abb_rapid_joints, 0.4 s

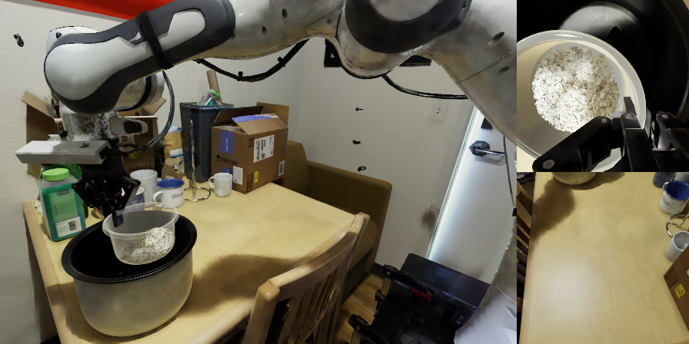R joints 19 47 13 -69 -10 110 87, 652 332 175, -8 -4 -100, 83 56 -9, 13. Camera 137 500 454, 60 -73 -32, -76 -65 6
MoveAbsJ [18.5,47.1,13.0,-68.9,-10.5,109.7,87.1], vmax, fine, tool0;
g_MoveTo 13.4;

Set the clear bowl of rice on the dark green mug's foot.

MoveAbsJ [18.2,46.3,12.7,-72.5,-10.9,113.8,87.8], vmax, fine, tool0;
g_MoveTo 0.0;
